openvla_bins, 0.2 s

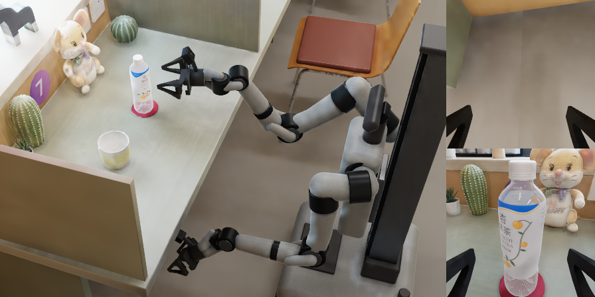R -190 -226 2051, -99 -2 11, 9 -73 67, 89. L -167 393 2270, -75 37 55, 30 -55 78, 89. Base. Camera 1492, 0 -68 -73

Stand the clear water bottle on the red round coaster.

136 127 134 128 130 130 255 128 128 128 128 128 128 252 128 128 128
